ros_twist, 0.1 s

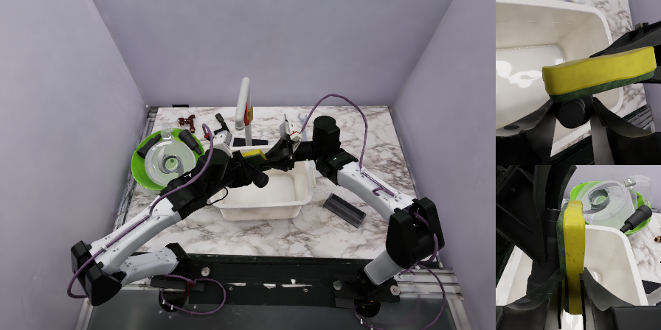R 287 45 283, -13 99 -7, 99 14 9, 13. L 255 86 267, 77 -47 -43, -15 -79 60, 36. Camera -162 30 974, 53 8 -85, 10 -99 -3

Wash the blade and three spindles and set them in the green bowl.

right_twist: {linear: {x: 0.004, y: -0.037, z: -0.051}, angular: {x: 0.03, y: -0.01, z: 0.05}}
right_gripper: {position: 0.000}
left_twist: {linear: {x: 0.000, y: -0.005, z: 0.001}, angular: {x: 0.00, y: 0.00, z: 0.00}}
left_gripper: {position: 0.000}
